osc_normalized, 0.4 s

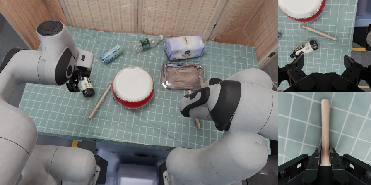R 351 -330 24, 0 0 -100, -20 98 0, 15. L 334 245 326, 2 2 -100, -100 3 -2, 85. Camera -40 -23 1074, 41 1 -91, 7 -100 2

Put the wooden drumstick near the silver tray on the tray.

[-0.045, 0.000, 0.001, 0.000, 0.000, 0.000, 1.00, 0.000, 0.000, 0.000, 0.000, 0.000, 0.000, -1.00]
